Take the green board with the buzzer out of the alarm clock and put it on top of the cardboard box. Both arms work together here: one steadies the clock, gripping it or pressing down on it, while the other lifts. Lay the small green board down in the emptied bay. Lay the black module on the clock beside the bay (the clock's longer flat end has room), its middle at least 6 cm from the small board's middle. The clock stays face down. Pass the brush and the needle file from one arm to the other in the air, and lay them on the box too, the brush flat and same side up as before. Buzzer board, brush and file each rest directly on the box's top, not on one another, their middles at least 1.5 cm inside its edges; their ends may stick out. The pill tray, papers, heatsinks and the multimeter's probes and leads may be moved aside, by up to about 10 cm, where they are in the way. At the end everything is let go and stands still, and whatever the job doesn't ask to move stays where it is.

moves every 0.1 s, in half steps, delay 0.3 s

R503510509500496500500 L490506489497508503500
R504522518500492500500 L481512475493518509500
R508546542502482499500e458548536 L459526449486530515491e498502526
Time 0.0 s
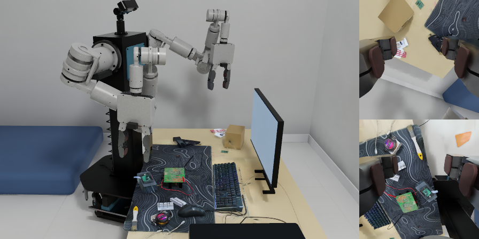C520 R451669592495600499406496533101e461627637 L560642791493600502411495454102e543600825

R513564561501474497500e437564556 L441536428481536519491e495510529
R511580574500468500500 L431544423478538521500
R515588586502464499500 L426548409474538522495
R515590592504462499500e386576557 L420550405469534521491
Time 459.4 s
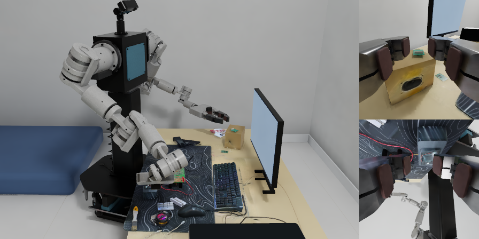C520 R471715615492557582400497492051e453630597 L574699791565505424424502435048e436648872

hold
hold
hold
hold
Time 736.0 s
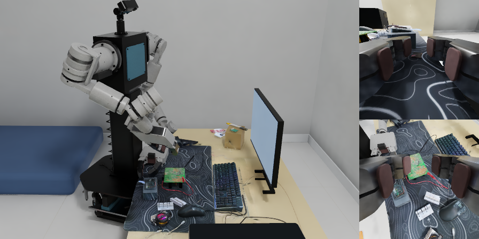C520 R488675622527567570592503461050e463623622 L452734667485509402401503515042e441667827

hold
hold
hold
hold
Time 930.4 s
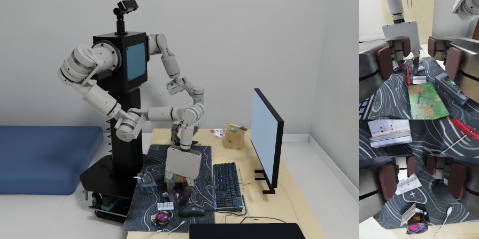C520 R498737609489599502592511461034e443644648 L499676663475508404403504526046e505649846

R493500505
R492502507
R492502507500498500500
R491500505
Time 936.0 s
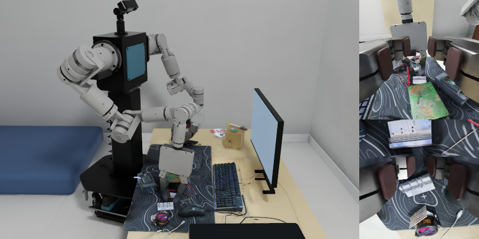C520 R490737613490599501593510466034e436648652 L499676663475508404403504526045e505649846

hold
hold
hold
hold
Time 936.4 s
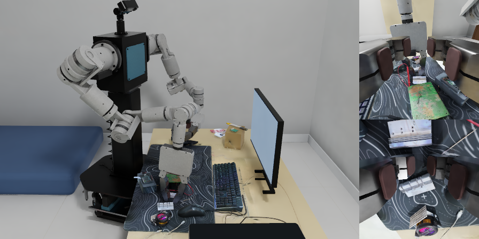C520 R490737613490599501593510466034e436648652 L499676663475508404403504526045e505649846

hold
hold
hold
hold
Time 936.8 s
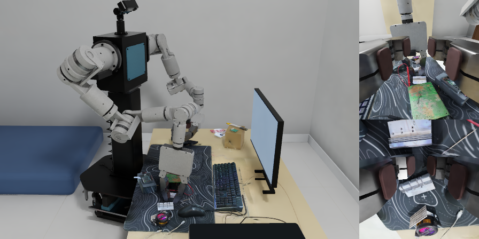C520 R490737613490599501593510466034e436648652 L499676663475508404403504526045e505649846

hold
hold
hold
R494500502
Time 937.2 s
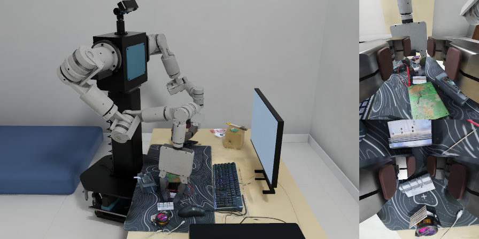C520 R490737613490599501593510466034e436648652 L499676663475508404403504526045e505649846

R491500503
R489500504
R488500502501502502500
R489502504
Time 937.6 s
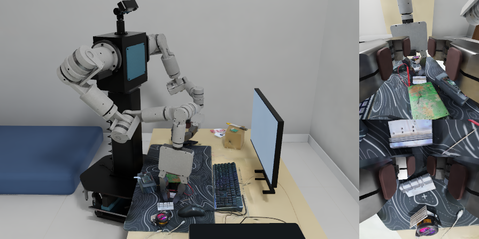C520 R490737613490599501593510466034e435648653 L499676663475508404403504526046e505649846

R491500503
R488500502500504500500
R486502503500506500500
R486502503500506500500
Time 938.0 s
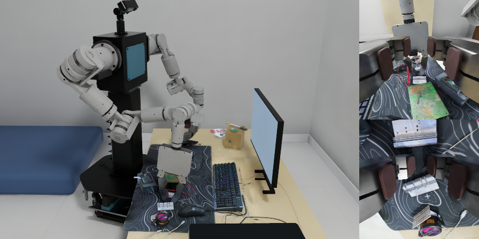C520 R488737613489599502593511465034e434649653 L499676663475508404403504526045e505649846

R486500503500506500500
R486500503500506500500
R486502503500506500500e488510496
R486502503500508500500e487510494
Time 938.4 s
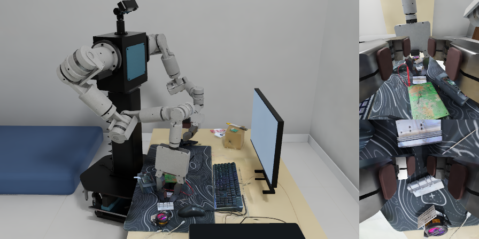C520 R485737614490599502592510462034e433649654 L499676663475508404403504526046e505649846

R485500499500508500500
R485500499500508500500
R485500501500508500500
R486500503501508502500
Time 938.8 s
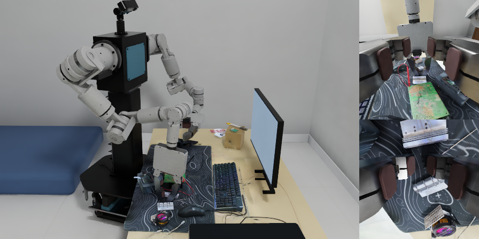C520 R483737614490599502590510457034e430651655 L499676663475508404403504526045e505649846

R485502501501508502500
R487502500500508500500
R485500501500508500500
R485500501500506500500
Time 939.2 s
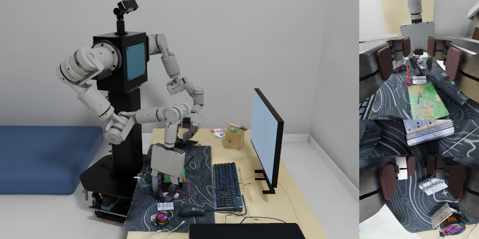C520 R480737614490599503587511452034e429651655 L499676663475508404403504526046e505649846

R500500500500500500500
R500500500500500500500
hold
hold
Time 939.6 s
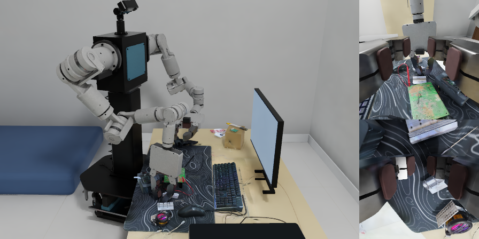C520 R478737614490599503585511448034e428651656 L499676663475508404403504526045e505649846

hold
hold
hold
hold
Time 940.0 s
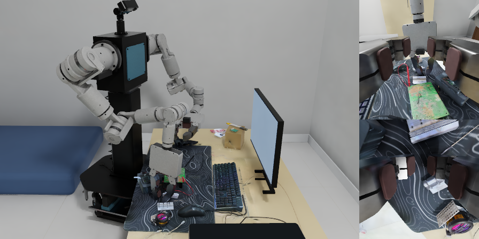C520 R478737614490599503585511448034e428651656 L499676663475508404403504526046e505649846

hold
hold
hold
hold
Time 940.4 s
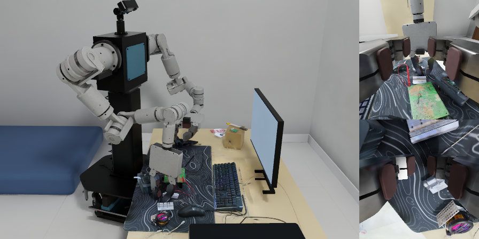C520 R478737614490599503585511448034e428651656 L499676663475508404403504526045e505649846

hold
hold
hold
hold
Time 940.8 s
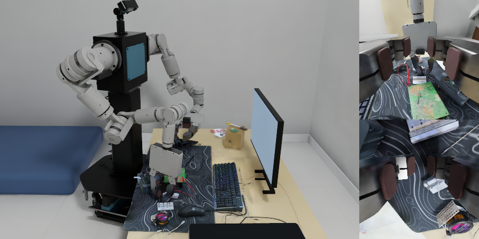C520 R478737614490599503585511448034e428651656 L499676663475508404403504526045e505649846

hold
hold
hold
hold
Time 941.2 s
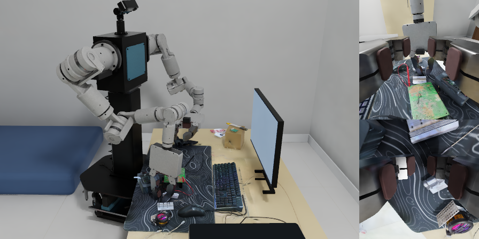C520 R478737614490599503585511448034e428651656 L499676663475508404403504526045e505649846

hold
hold
hold
hold
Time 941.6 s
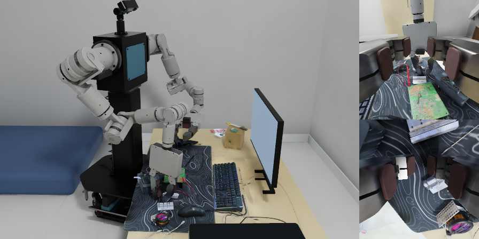C520 R478737614490599503585511448034e428651656 L499676663475508404403504526045e505649846

hold
hold
hold
hold
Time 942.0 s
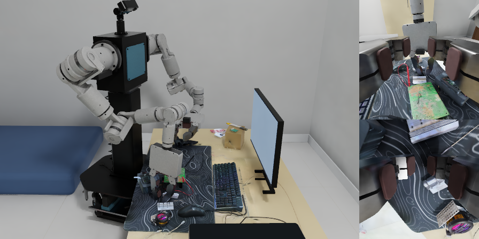C520 R478737614490599503585511448034e428651656 L499676663475508404403504526046e505649846

hold
hold
hold
hold
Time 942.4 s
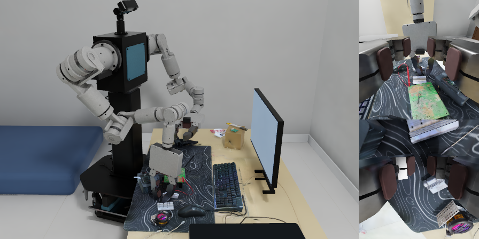C520 R478737614490599503585511448034e428651656 L499676663475508404403504526045e505649846

hold
hold
hold
hold
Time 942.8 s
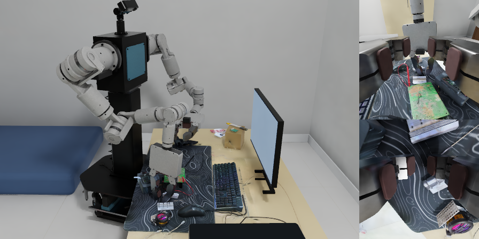C520 R478737614490599503585511448034e428651656 L499676663475508404403504526046e505649846

hold
hold
hold
hold
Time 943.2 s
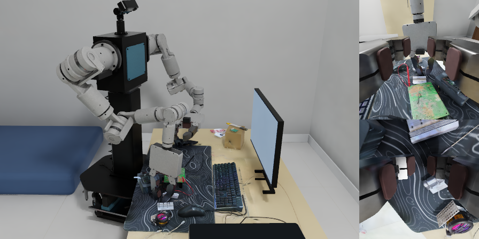C520 R478737614490599503585511448034e428651656 L499676663475508404403504526045e505649846

hold
hold
hold
hold
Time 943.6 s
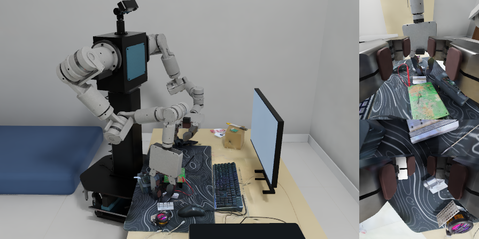C520 R478737614490599503585511448034e428651656 L499676663475508404403504526046e505649846

hold
hold
hold
hold
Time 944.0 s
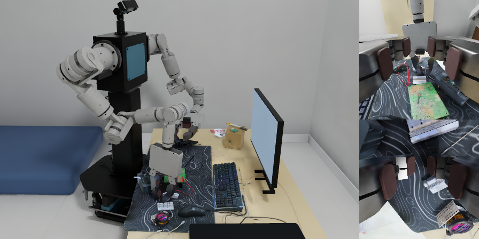C520 R478737614490599503585511448034e428651656 L499676663475508404403504526045e505649846

hold
hold
hold
hold
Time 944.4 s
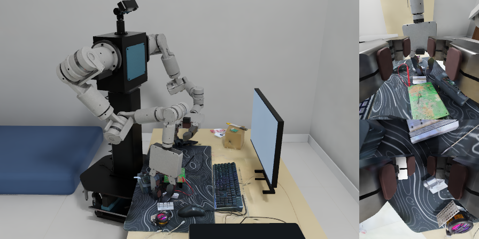C520 R478737614490599503585511448034e428651656 L499676663475508404403504526046e505649846

hold
hold
hold
hold
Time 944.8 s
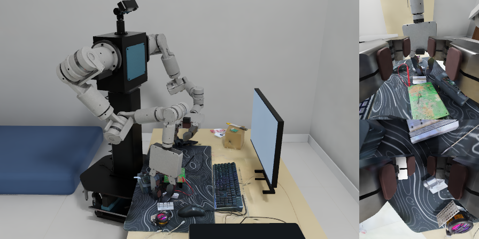C520 R478737614490599503585511448034e428651656 L499676663475508404403504526045e505649846

hold
hold
hold
hold
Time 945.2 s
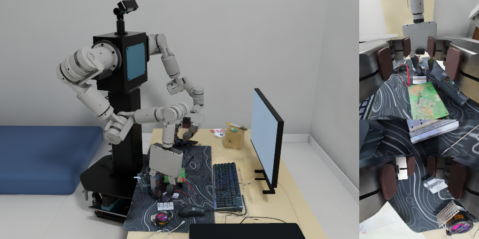C520 R478737614490599503585511448034e428651656 L499676663475508404403504526045e505649846

hold
hold
hold
hold
